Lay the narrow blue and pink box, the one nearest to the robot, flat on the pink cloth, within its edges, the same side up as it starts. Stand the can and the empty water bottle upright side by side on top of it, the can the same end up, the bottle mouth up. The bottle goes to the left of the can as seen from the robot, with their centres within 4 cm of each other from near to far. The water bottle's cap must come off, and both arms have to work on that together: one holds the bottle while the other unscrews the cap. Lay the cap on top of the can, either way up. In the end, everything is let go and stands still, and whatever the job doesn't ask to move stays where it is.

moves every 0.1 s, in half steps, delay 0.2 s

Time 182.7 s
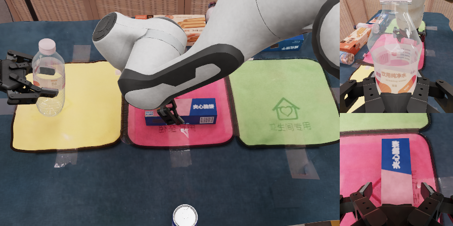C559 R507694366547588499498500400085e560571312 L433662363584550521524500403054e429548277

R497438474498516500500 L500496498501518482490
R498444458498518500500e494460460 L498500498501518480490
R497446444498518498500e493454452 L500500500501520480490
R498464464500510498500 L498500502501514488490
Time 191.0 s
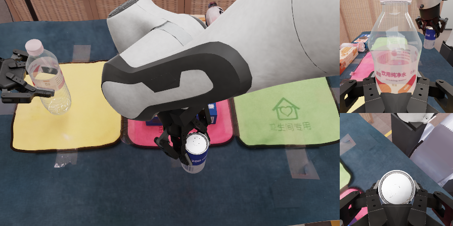C559 R514668322538586466434499425051e558544274 L433661363595530503504500400054e421558291

R507502552
R505500548
R505496554
R510494573
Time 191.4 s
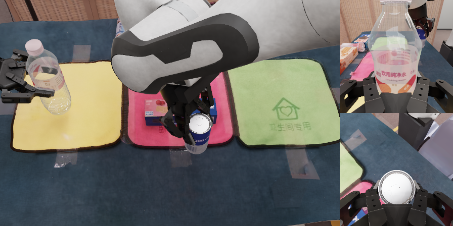C559 R516668333538586466434499425051e561548283 L433661363595530503504500400054e421558291

R507500552
R505500548
R503496554
R508496573
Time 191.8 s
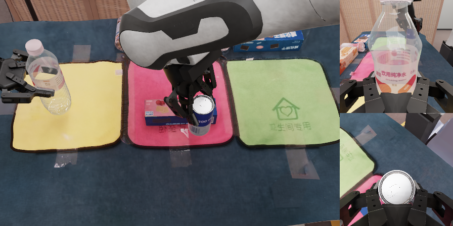C559 R518668345538586465434499425051e563551291 L433661363595530503504500400054e421558291

R507500552e494522530
R503508544e491522526
R500510538
R501516544
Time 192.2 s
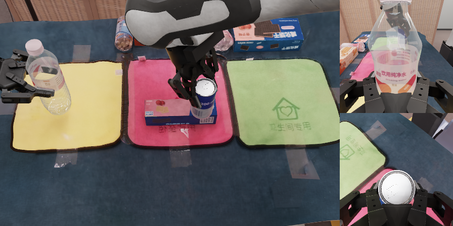C559 R520669357538586465434499425051e563556298 L433661363595530503504500400054e421558291

R508518541
R501506526
R496504508
R496510500
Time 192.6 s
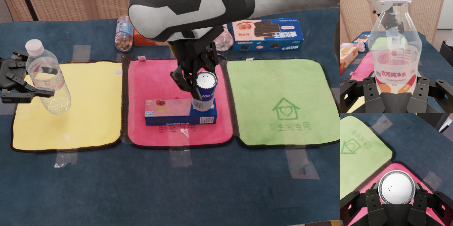C559 R521673365539586466434500425051e562561304 L433661363595530503504500400054e421558291

R498518500
R498518502
R496512500
R496510500
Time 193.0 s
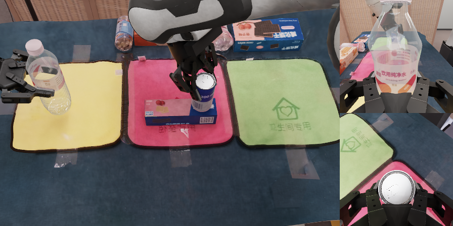C559 R521675366539585466434500425051e562563305 L433661363595530503504500400054e421558291

R496512500
R498508502
R498504502
hold
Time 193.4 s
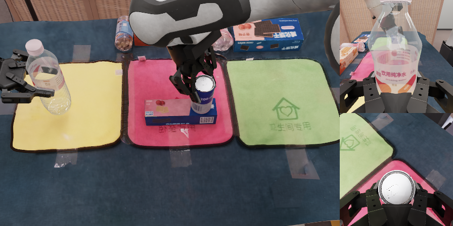C559 R521677366539585466434500425051e562564306 L433661363595530503504500400054e421558291

hold
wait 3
R498502500500500500534
R498502500500500500534
R498502500500500500534
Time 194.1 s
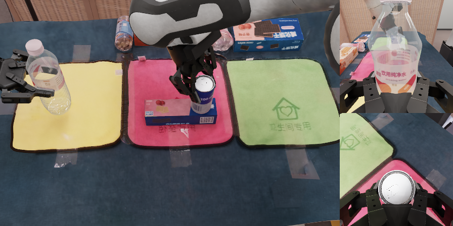C559 R521678366539585466434500424051e562564306 L433661363595530503504500400054e421558291

R500498498500500500527
R494478504500500498518 L528502502
R487462509500500500509 L558504503
R479442515502502502500 L580506505
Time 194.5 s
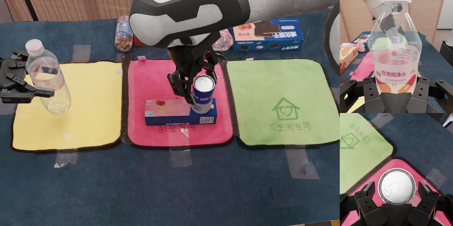C559 R521678366539586466435500424076e562564307 L433661363595530503504500400054e421558291

R481434515504506504500 L578504504
R487444511502506504500 L554502501502498498490
R488444505506508508500 L552502503
R490440503509512513500 L556504503
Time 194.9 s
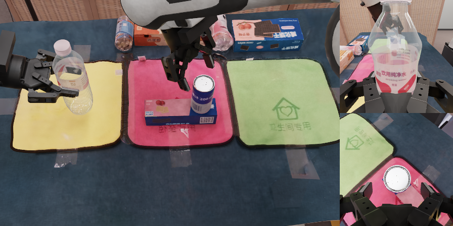C559 R517667369537587468433501426085e561562304 L448662364595530503503499400054e426556290

R492428504513514515500 L564504504
R496426500513514513475 L564502504500498498490
R494436498513514513475 L558502503
R498438496511516513478 L558504503
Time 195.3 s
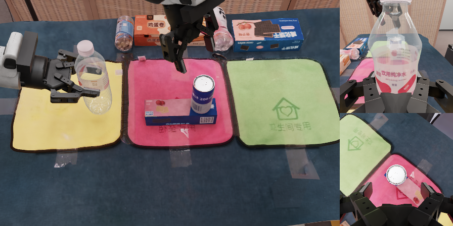C559 R515653371527592472427501432084e563555296 L460663364596529503503500400054e430555290

R494432494513516513487 L562504504
R488432493513514511500 L564502504
R484436491515514511500 L560504501
R467448486515514511500 L558504503500498498490
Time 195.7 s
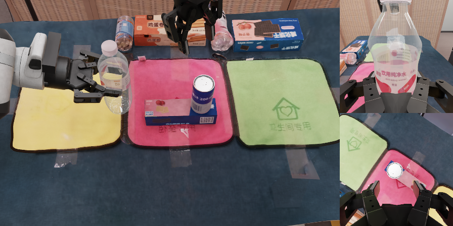C559 R514639372516597479419500441060e564548285 L473664365596528503503500400054e434554290

R455458483515514511500 L558504503
R449468481512512509500 L554504503
R471480488508508504500 L536504502
R478492493506508504500 L526502501
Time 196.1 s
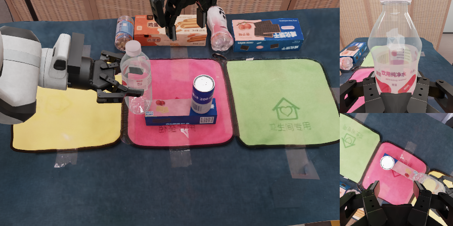C559 R508629370507599488414500448060e562544275 L483665365596527503504500400054e437554290

R472502492506508504500 L522500501
R467500488508506504500 L526502501
R475498489506504502500 L526502501
R482498493504504502500 L516502501
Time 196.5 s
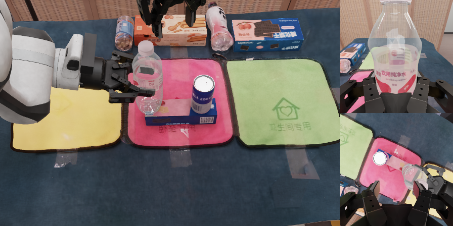C559 R500626368503600494411500454060e560543271 L491665366596527503504500400054e439554290

R486502495504504502500 L512502501
R484502495 L512502501
R484500491504504502500 L514500501
R484498493 L514500501500500498490
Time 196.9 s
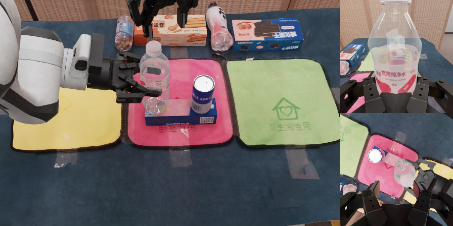C559 R496625367501600498410500457060e559542268 L494665366596528504504500400054e440554290

R488500495502502502500 L512502501
R494502496 L506502500
hold
hold
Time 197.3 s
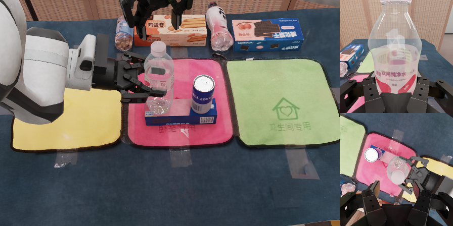C559 R494625366500600500409500458060e559542267 L496666366596527503504499400054e441554291

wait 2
R498530498
R498552498
R496552498
R498538502
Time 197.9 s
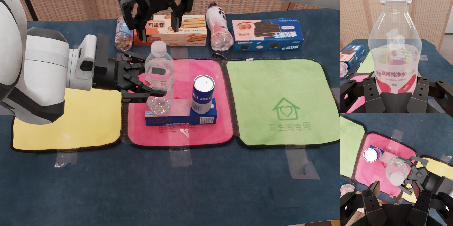C559 R494628366500600499409500458060e559542268 L497666366596527503504500400054e441554291

R498526502
R498528500
R498518502502500500460
R500502502502500500460
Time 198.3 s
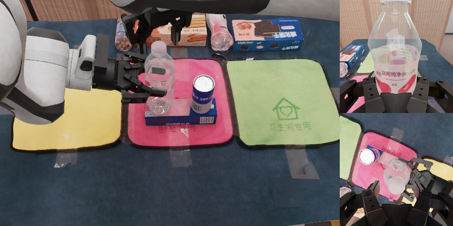C559 R494636365500600499409500458060e559542270 L497666366596527504504500400054e441554291

R500498500500500500460
R500502498500500500460
R500502500500500500462
R500502500500500500470
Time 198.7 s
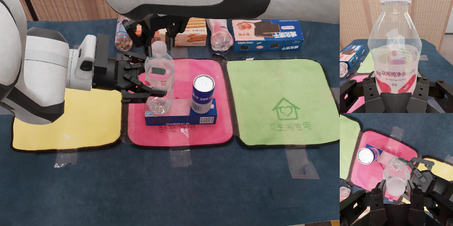C559 R493637366500600500409500458038e559543270 L497666366596527504504500400054e441554291

R500500500500452500470
R500500500500412500470
R500500500498436500490
R500500500498434500490
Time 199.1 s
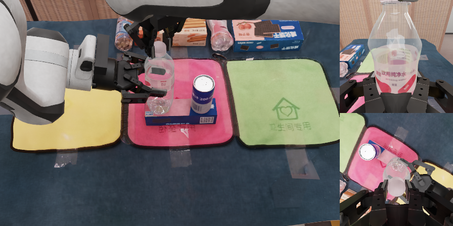C559 R493637366500600500421500438030e559543270 L496666366596527504504500400054e441554291

R498500500500408500490
R498500500500436500490
R498498500500434500490
R498498498500410500490
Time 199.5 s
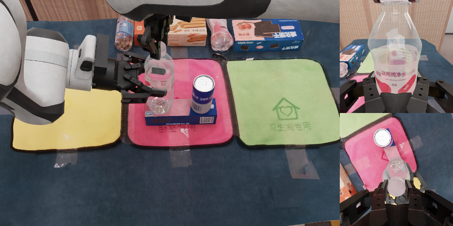C559 R493637366500600500463500407030e559543270 L497666366596527504504500400054e441554291

R500498498498438502490
R500498498498434502490
R498498498500408500490
R498500498498436500490
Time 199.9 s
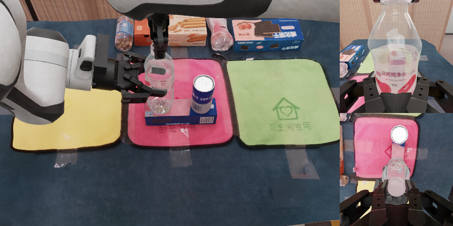C559 R493637366500600500510500401030e559543270 L497665366596526504504500400054e441554291

R500500496498434500490
R500502496498408498490
R500502496498436500490
R500502498498434500490
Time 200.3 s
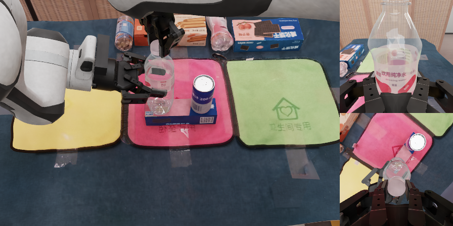C559 R493636366500600501569500428030e560543270 L497666366596527504504500400054e441554291

R500502496498408500490
R500502496498436500490
R502494496498482500490
R502486496
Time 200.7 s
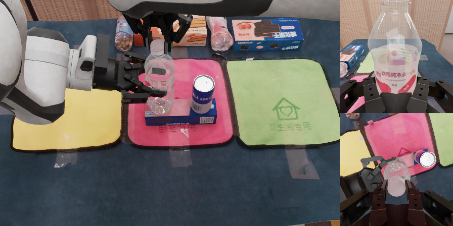C559 R493636366500600501597500476030e560543270 L497666366596527503504500400054e441554291

R500478496
R500474496 L498504500
R500486494 L498504500
R500496498 L502504498
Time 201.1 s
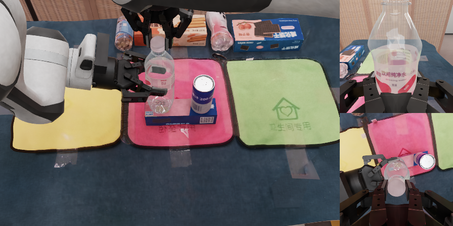C559 R493633366500600500598500480030e560542270 L497665366596526504504500400054e441554291

R500502500 L502504498
hold
hold
hold
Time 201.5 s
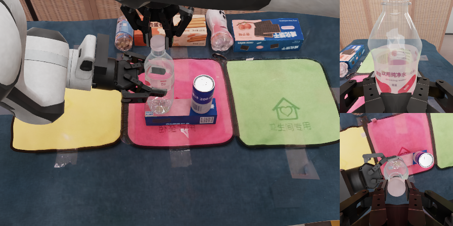C559 R493632366500600500598500480030e559542268 L497666366596527504504500400054e441554291

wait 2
R530496500500514500490 L500504498
R560492501500528500490 L500508498502500500490
R580492501500532500490 L500510498
R572496498500532500490 L502508500
R548500497500522500490 L502504502
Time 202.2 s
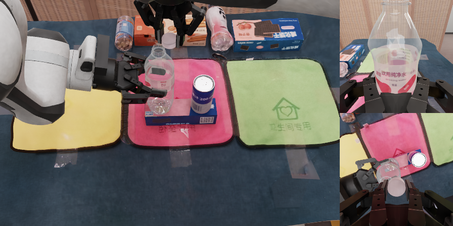C559 R501631367500600500594500467030e559541265 L497667366596527504504500400054e441554291

R548514499500524500490 L502504502500498498490
R552526499502530500490 L500504502
R546526499502522500490
R528538500502522500490
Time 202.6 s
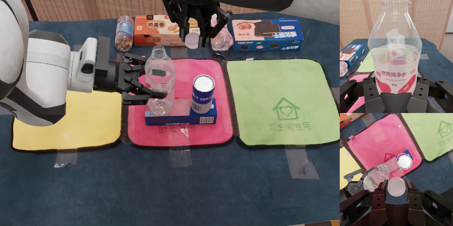C559 R513632367500600499586499448030e558540260 L497668366596526504504500400054e441555292

R514554499500530500490
R514554499500524500490
R510558503502522500490
R502554502502530500490
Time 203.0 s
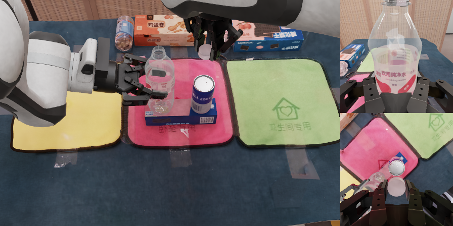C559 R518639366500600499575499434030e558540259 L497668366596526504504500400054e441555292

R498554498502524500490
R500552502500520500490
R504540504502522498490
R500542502500520498490
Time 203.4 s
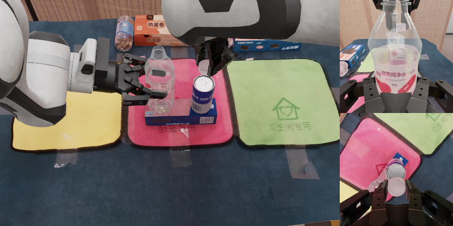C559 R520653366500600499561500421030e561541265 L497668366596526504504500400054e440555292

R498538500502514500490
R500518500500508500490
R500514500
R500516500
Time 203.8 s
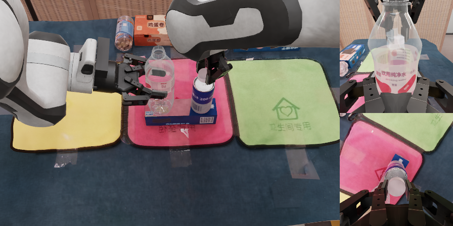C559 R520660366500600499551500414030e563542271 L497668366596526504504501400054e440555292

R500520502
R502518502
R502514500
R500514498
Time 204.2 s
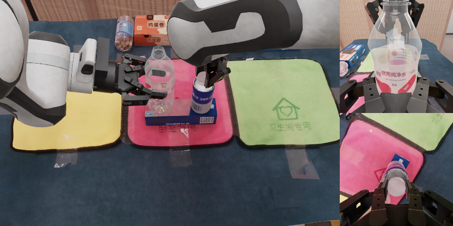C559 R520663367500600499551499414030e564543273 L497668366596526504504500400054e440555292

R500516500
R502510502
R502504502
hold
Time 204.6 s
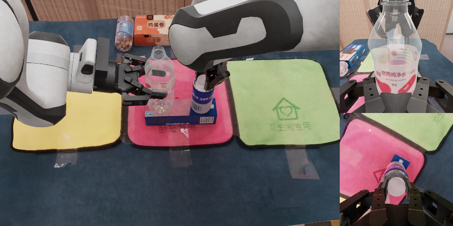C559 R519666366500600499551499414030e565543274 L497668366596526504504500400054e440555292

hold
R502498500502500500525 L500502500502500500531
R502498500502500500525 L500500500502500500531
R500500498500500500525 L500500500500500500531
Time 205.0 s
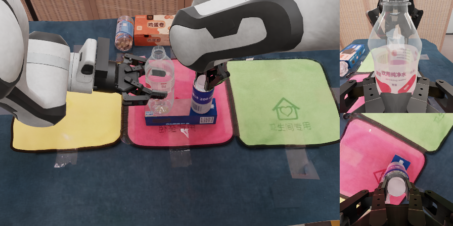C559 R520666367500600499551500414030e565544275 L497668366596526504504501400054e440555292

R498500498500500500518 L500500500500500500524
R500486500500500500509 L500500500500500500514
R500472500
R500446500500500500530 L486496499
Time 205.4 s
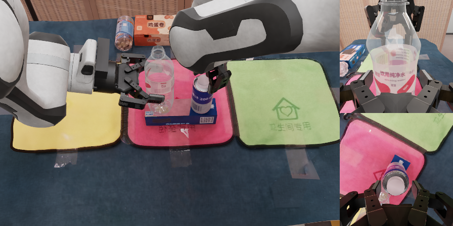C559 R520666366500600500550500414055e564543274 L497668366597526505504501400083e440555292

R500432498500500500530 L474494499
R500424498498500500527 L458488498
R500426496498500500518 L452486495
R500440498498500500509 L460488496
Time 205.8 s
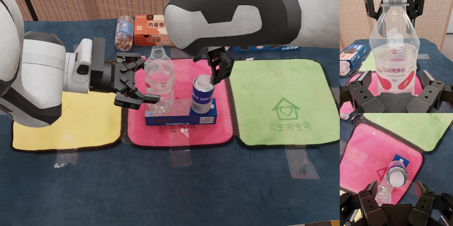C559 R520657367500600501550501414067e562542268 L494667366596526505505501400085e440555292

R502434498 L450474495
R502422498 L438460494
R500444500 L448454497
R500480496 L474464497
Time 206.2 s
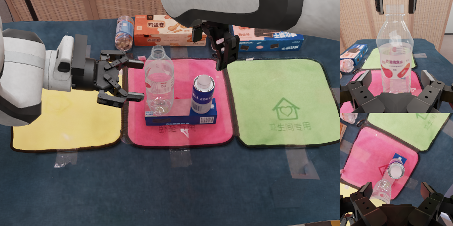C559 R520641367500600500550500413085e559540260 L484663366597526505505501400085e437553289

R500514498 L500482496
R502508502 L498486498
L490484497
L492484498
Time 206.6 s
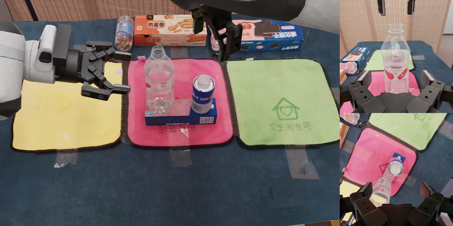C559 R520636366500600499550499413085e558540258 L478657366597526505505501400085e435551285

L494486496
L494486498
L492486498
L496492498
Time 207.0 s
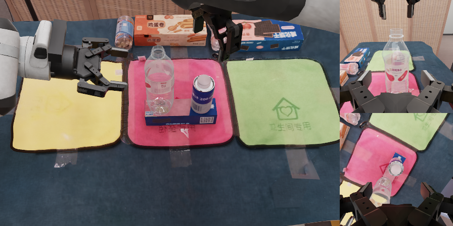C559 R520636367500600500550500414085e558540258 L477654366597526505505501400085e435550283

hold
hold
hold
hold
